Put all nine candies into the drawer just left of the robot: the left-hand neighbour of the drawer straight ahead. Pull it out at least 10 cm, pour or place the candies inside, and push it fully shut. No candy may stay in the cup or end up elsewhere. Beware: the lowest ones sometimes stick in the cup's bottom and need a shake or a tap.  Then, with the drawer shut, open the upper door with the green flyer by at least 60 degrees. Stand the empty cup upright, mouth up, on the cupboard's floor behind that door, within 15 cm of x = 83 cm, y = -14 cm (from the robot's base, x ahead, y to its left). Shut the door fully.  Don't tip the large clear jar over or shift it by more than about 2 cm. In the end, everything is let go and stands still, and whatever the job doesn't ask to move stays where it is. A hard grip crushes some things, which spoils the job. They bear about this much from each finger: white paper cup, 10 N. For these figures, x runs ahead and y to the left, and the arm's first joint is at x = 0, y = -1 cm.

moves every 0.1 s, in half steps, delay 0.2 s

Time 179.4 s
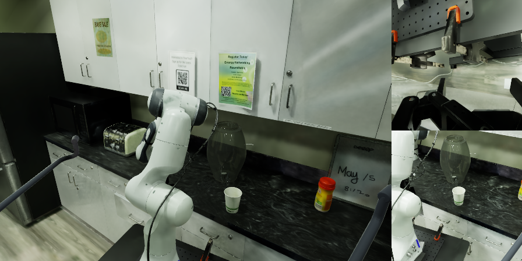C521 R460702492516579441425549545088e480560458

R591486462508548519500
R591486462510548519500
R591486460511548517500
R589488461511548517500
R587488461513548515500
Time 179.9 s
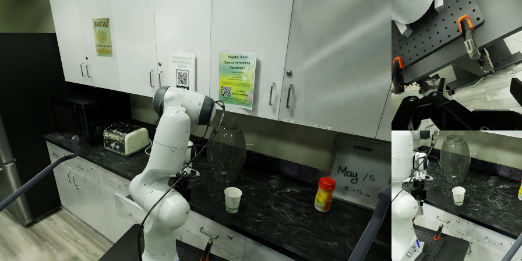C521 R475700483486577438438542567088e486556448

R585488463515550515500
R583490465517550515500
R584490467517550513500
R584490467519550512500
R582488469519548511500
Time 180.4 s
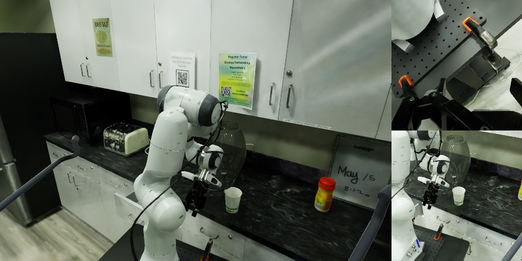C521 R488698475457575449460534585088e490553439

R580488469519548511500
R580486473519548511500
R580486473519550511500
R580484477521550510500
R583482479521550510500
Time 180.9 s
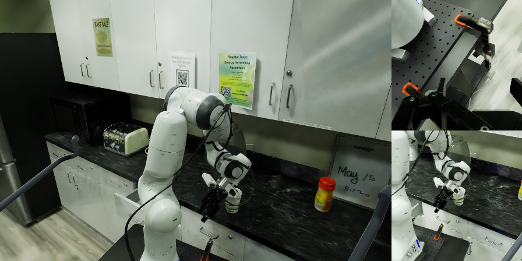C521 R501697469437573473487525596088e494552432

R585482485521548508500
R590482491521548508500
R592484499523548508500
R595488502523548510500
R597494508523548510500
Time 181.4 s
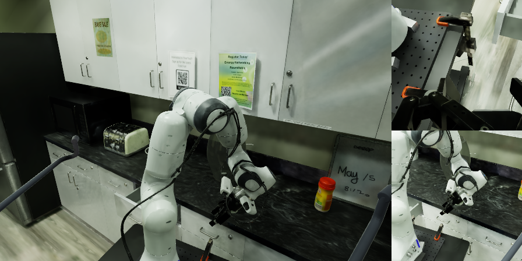C521 R513695466428569503518515597088e499553426

R599500512523548512500
R602506522525548512500
R603508530525548512500
R604512542525548514500
R604514550523546514500
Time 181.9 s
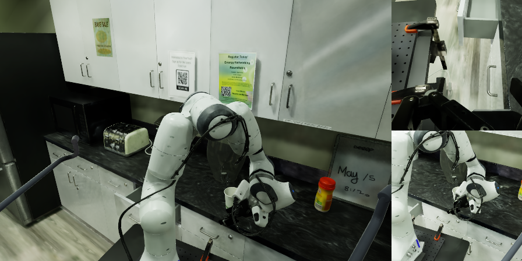C521 R526693469430562535548506588088e505556421

R583514537519532511500
R577516540517530509500
R574514542517528509500
R572512542517528509500
R567512539515524509500
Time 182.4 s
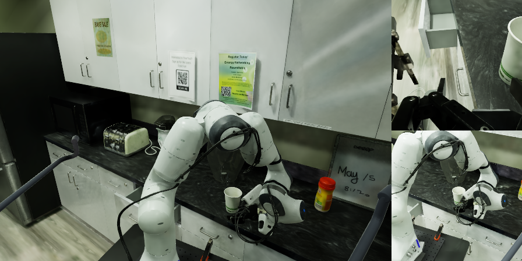C521 R539695478437551559569502573088e515562419

R561512531513520507500
R554510524510518505500
R548508520508514503500
R543506515508512503500
R539506511506510502500
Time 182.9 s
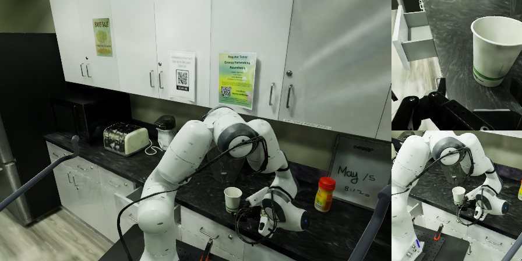C521 R546696486443542570578501563088e521567419

R537506509506510502500
R537506509504510502500
R537506509504510502500
R532504503504508502500
R530504498502506500500
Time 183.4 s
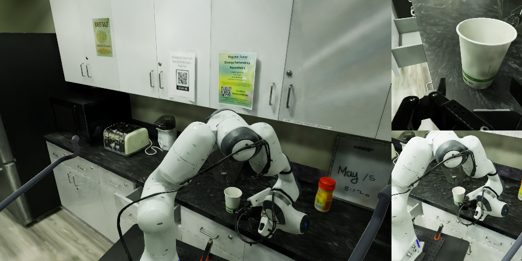C521 R549696490446539575581501558088e523569419

R526504494
R525504492
R523502492
R523504492
R519504492
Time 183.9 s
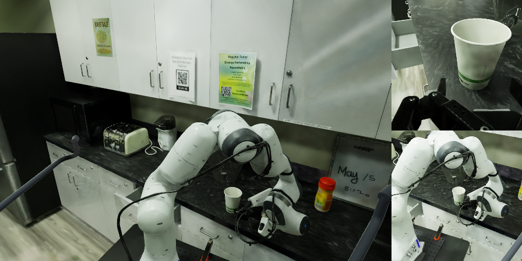C521 R550697491447537576582501557088e524570419

R514504495
R506504498
hold
hold
hold
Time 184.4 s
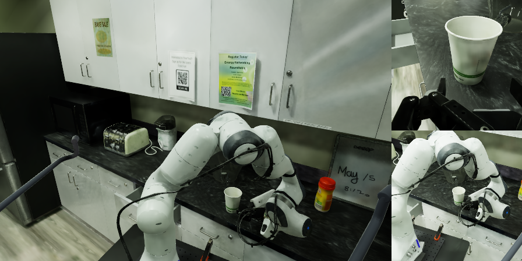C521 R553697490449537577583500555088e525571417

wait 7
R485518517
R471534538
R469538543
R462546555
R465544559
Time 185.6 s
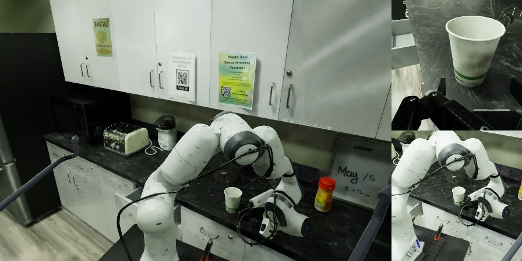C521 R551698492447537576582501557088e526572418

R467540557
R475530542502506496500
R479522536502506496500
R482514532504506494500
R482512530504506494500
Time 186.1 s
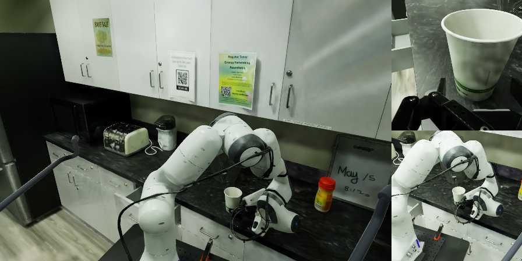C521 R545704501445537575582503558088e528575423

R482512528502504494500
R482512526502504494500
R484512523502504494500
R486512521502506494500
R486512521502506494500
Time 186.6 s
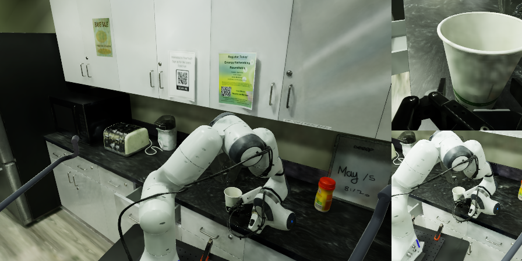C521 R542704505445537575581503558088e528576424

R487512517502506494500
R489512513502506494500
R493512509502506494500
R495510506502506494500
R494510504502504494500
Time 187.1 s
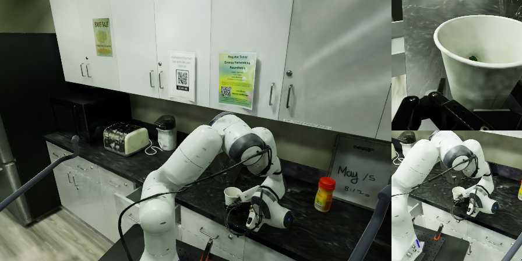C521 R541704508445537575582503558088e528575425

R494510504502504494500
R494508502
R496506502
hold
hold
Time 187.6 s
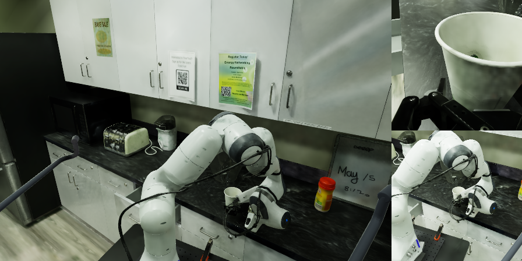C521 R540706508447537576583501556088e527575426

hold
hold
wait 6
R502498500500500500484
R502498498500500500484
R500498498500500500487
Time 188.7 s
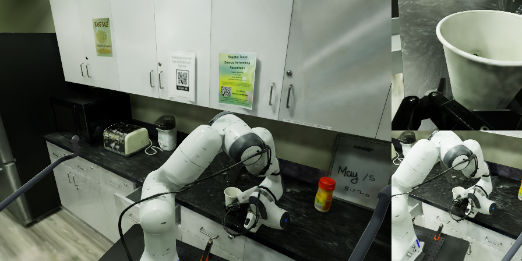C521 R540706509448538577583500556086e527575426

hold
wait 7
R500486498
R500472498
R500436498
R498404500
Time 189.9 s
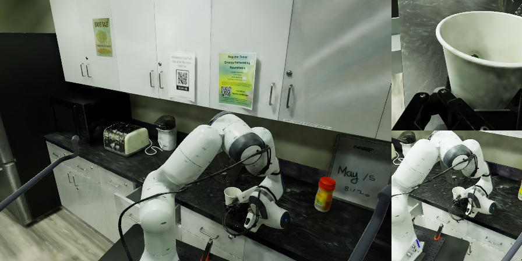C521 R540706509448538577583500556071e527574426

R496414500
R494436498
R490464499
R488482501500500506500
R492492503500500506500
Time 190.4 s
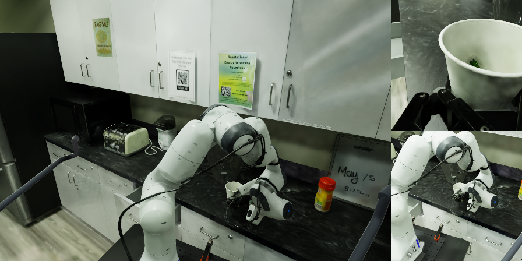C521 R541695508449539577583498556071e520568425

R498498504
R502498504
R504500504
R504500504
R506500502
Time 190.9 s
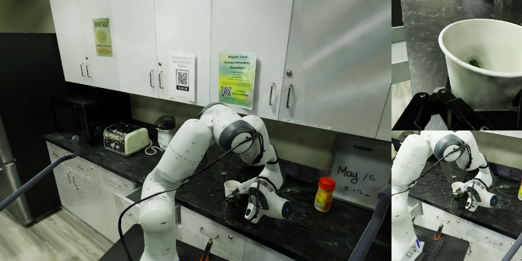C521 R539693508448538576583501556071e519566425

R506500502
R504502502
R504502502
R502502504
R502502504
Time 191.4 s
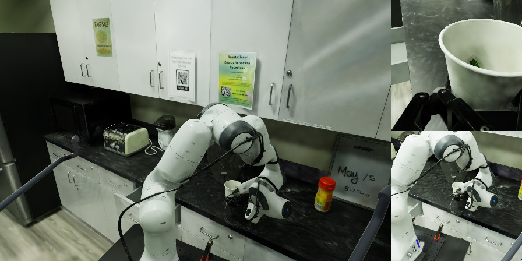C521 R540693508448538577583501556071e519566425

R477490512500498500500
R451478520500494500500
R428466526500492500500
R433470517498494500500
R423468512496492498500
R414470509496492496500
R403468512496492496500
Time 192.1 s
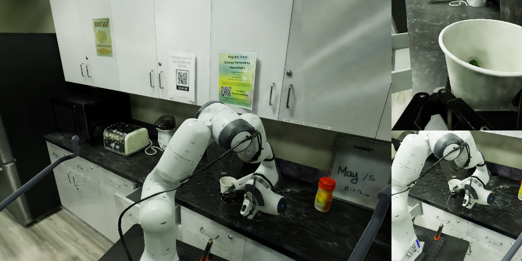C521 R533690513444535575581501559071e517565426

R420476506496494496500
R416482505496492494500
R412490503495492492500
R402494506495492492500
R420500502495494492500
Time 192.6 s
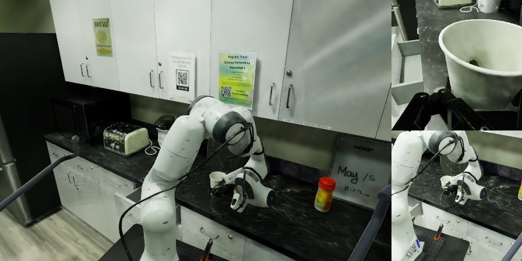C521 R519685517440534572577502563071e511561428

R418506501495492490500
R418512499495492488500
R408514501497492488500
R426514498497494486500
R421516496497492486500
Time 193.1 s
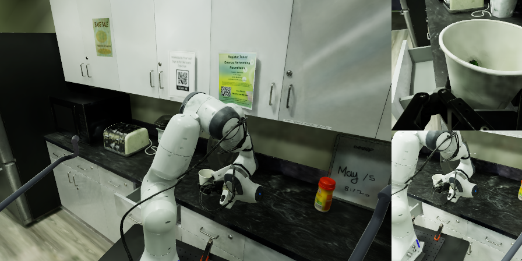C521 R506684521436533569574504567071e507558431

R417516495497492486500
R407516495497490486500
R425516492497492486500
R423516490497492486500
R421516490497492486500
